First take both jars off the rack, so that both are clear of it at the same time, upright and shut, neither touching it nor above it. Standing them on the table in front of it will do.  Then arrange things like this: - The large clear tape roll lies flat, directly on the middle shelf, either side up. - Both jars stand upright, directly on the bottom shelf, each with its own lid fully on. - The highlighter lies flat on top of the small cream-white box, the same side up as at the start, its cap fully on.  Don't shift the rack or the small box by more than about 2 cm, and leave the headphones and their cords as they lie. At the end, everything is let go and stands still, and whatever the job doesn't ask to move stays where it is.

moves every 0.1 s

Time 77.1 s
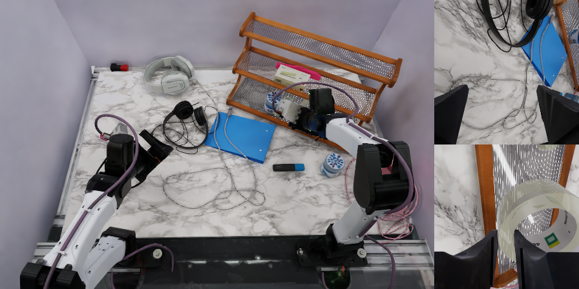C561 R578724397488580559534448578020 L456709358524563574566434536090

R487512446483501505490
R487512443483501505490
R488515445484501504490
R489511442483500503490
R492508441483499502490
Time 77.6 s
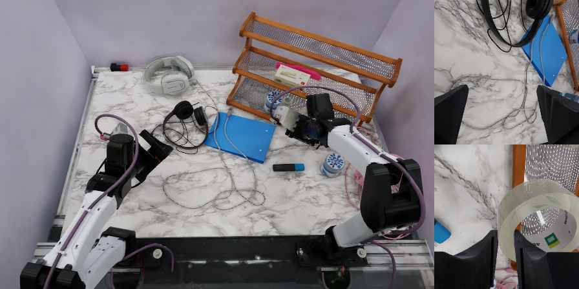C561 R573720384485584553536455582019 L456709358524563574566434536090

R494507440482499501490
R499490445484499501490
R504474453486498500490
R510459466489498500490
R512445481494497500490
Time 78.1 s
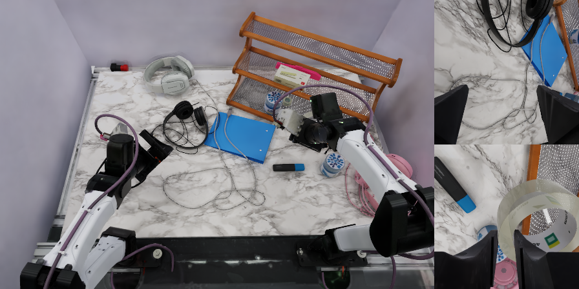C561 R572709372483587547535461585019 L456709358524563574566434536090

R520448500498496500490
R528459512500496498490
R534484518497497498490
R535505521494498498490
R531519521491498499490
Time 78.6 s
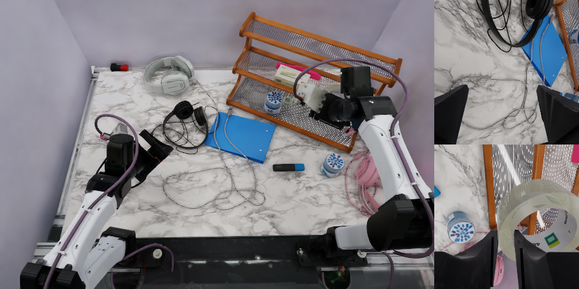C561 R583688381485581556536452580019 L456709358524563574566434536090

R527522521490497500490
R523516523491497501490
R519511525491497502490
R517511525490497503490
R515512525491497503490
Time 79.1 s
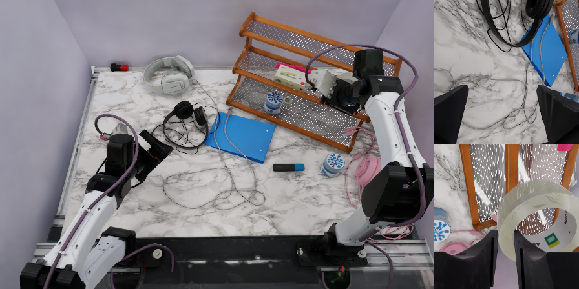C561 R593688393486584553536454581019 L456709358524563574566434536090

R513514521492497503490
R510514517493498503490
R507514511494498503490
R506515509496498502490
R505518507497498501490
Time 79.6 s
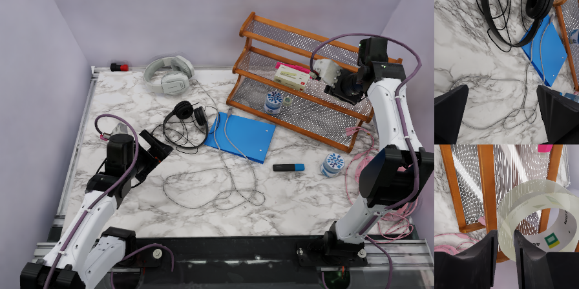C561 R596687401486584553536454581019 L456709358524563574566434536090

R505519508498498501490
R505519509
R505523507497499501490
R505527504496499501490
R505529501495499501490
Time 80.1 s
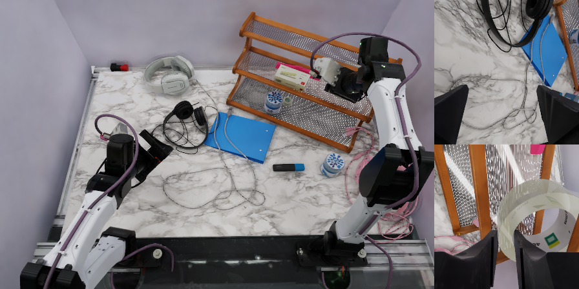C561 R597687403486582556535451580019 L456709358524563574566434536090

R505532499495499501490
R504530497494499501490
R504526497495499502490
R504521498495499502490
R504520498495499502490
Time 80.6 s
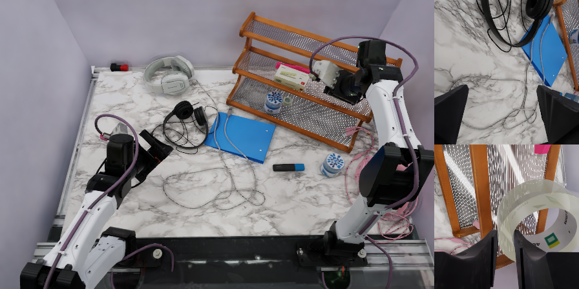C561 R597690403487582555535452580019 L456709358524563574566434536090

R503521497495499502490
R503521497495499502490
R502520497495499502490
R500516498496499501490
R498510500497499501490
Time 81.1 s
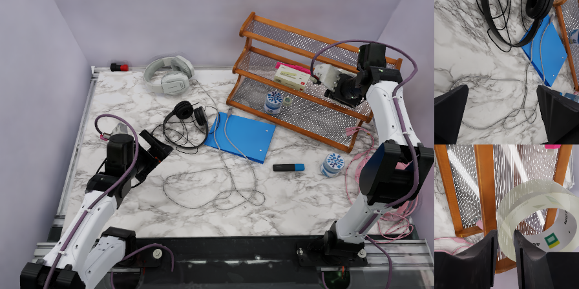C561 R599694402486584552535455582019 L456709358524563574566434536090

R498504500
hold
hold
hold
hold
R499499499
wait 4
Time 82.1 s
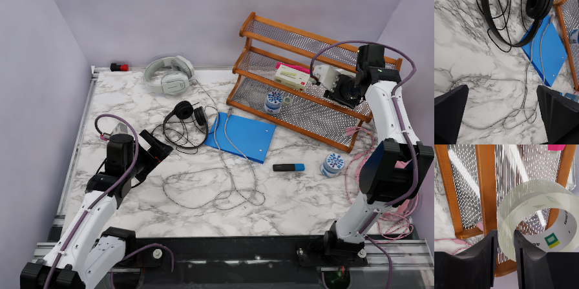C561 R599695403485584552535455583019 L456709358524563574566434536090

R499499498
R499498498
R500498498
R500498498500500500523
R500498498500500500523
R500499498500500500522
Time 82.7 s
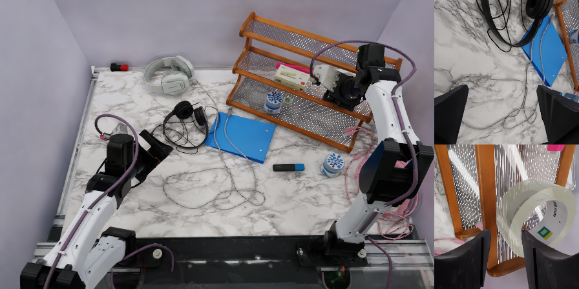C561 R598695403485584552534456583040 L456709358524563574566434536090

R500499498
hold
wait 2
R499492495499500500500
R498485490
R495474485499501500500
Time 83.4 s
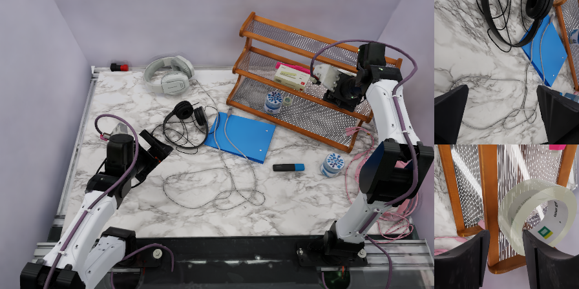C561 R598694402485585550535457583042 L456709358524563574566434536090

R493467481501502500500
R487467472504504501500
R481472464506506501500
R482483468504505501500
R489498473506510503540
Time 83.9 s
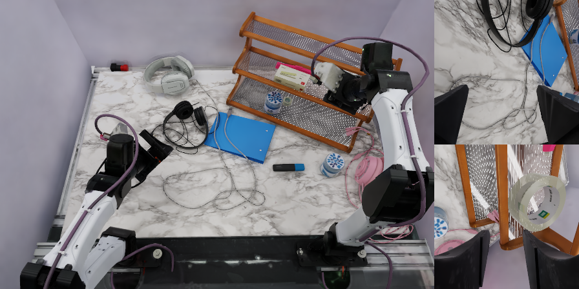C561 R593681392484581556537452580042 L456709358524563574566434536090

R497508484509516505540
R503520486510521508535
R504514493514523508509
R506507499518525509506
R507506501519526509500
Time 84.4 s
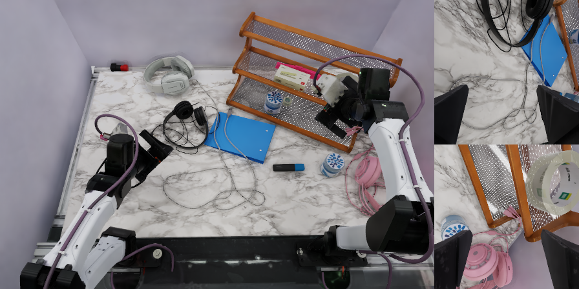C561 R592687382490574567558450564088 L456709358524563574566434536090

R507508501519526509500
R508508501519527509500
R509507501520527509500
R510506500520527509500
R510506500520527509500
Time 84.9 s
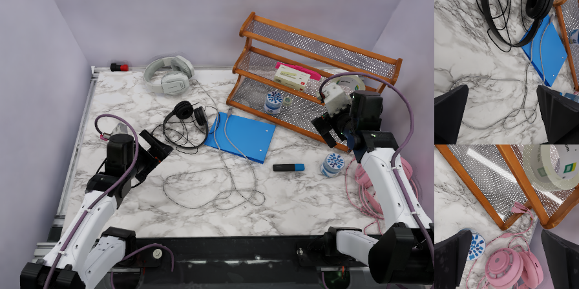C561 R593691379501563578576449540088 L456709358524563574566434536090

R510505499521528510500
R511506498521528510500
R511507496521528510500
R512506496521529510500
R512506495521529510500
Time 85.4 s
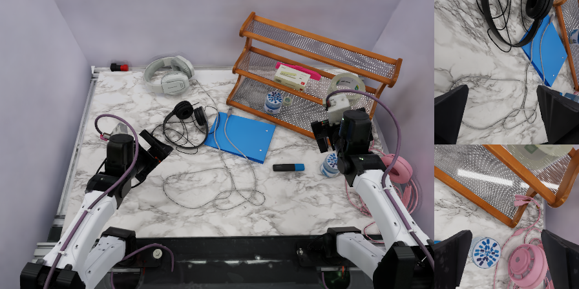C561 R594697375519548586589454505088 L456709358524563574566434536090

R512506495521529510500
R513507493521530510500
R513507492521530510500
R514507490522530511500
R514508489522530511500
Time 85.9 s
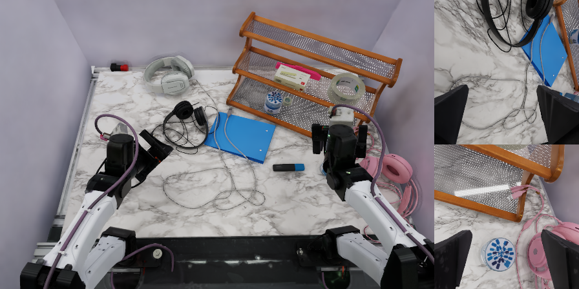C561 R595702371539536585590466473088 L456709358524563574566434536090

R514508488522530511500
R513509487521530511500
R513511486521530511500
R512514485520530511500
R512516484520530511500
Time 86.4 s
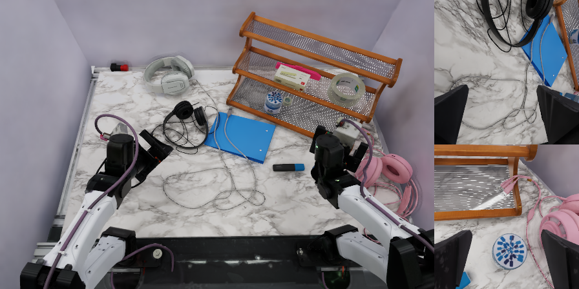C561 R597706368557526578582486444088 L456709358524563574566434536090

R509518491519525510500
R508522497518519508500
R507517498514514505500
R507515496509510502500
R507510494506508500500
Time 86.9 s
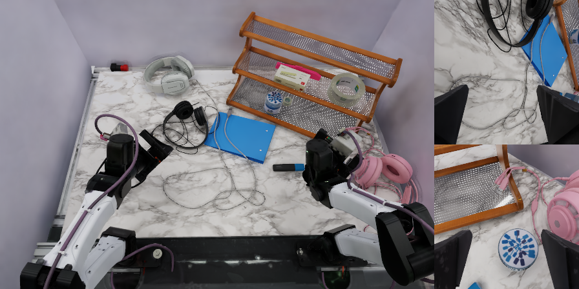C561 R598712368566522572573501432088 L456709358524563574566434536090

R508514492503507498500
R509518490499506497500
R509516490498505497500
R508513491499505497500
R509514490499505497500
